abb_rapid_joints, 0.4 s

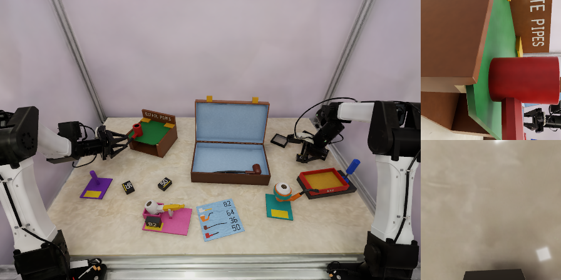R joints -5 129 99 -60 -20 -77, 429 -370 29, 2 35 -94, 95 -29 -8, 30. L joints 15 117 56 25 64 -51, 456 361 93, 57 -78 -26, 6 -27 96, 41. Camera -172 28 638, 76 -1 -65, -1 -100 1
T_ROB_R: MoveAbsJ [-5.0,129.3,99.5,-60.4,-20.0,-77.0], vmax, fine, tool0;
T_ROB_R: g_MoveTo 29.5;
T_ROB_L: MoveAbsJ [14.9,116.8,56.3,24.8,63.6,-50.7], vmax, fine, tool0;
T_ROB_L: g_MoveTo 40.7;

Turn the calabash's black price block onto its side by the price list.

T_ROB_R: MoveAbsJ [-1.7,119.6,98.2,-62.2,-30.4,-62.2], vmax, fine, tool0;
T_ROB_R: g_MoveTo 0.0;
T_ROB_L: MoveAbsJ [19.2,111.4,58.7,10.9,67.3,-42.3], vmax, fine, tool0;
T_ROB_L: g_MoveTo 41.7;
